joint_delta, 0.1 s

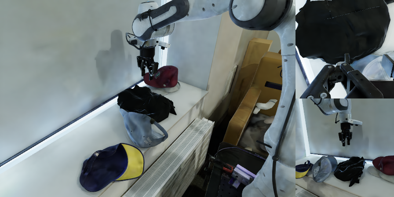R joints -37 25 15 -93 -5 117 -92, 609 -282 235, 0 1 -100, -93 36 0, 59. Camera 202 462 661, 40 -73 -55, -88 -48 0

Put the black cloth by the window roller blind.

R506590474642499437567503
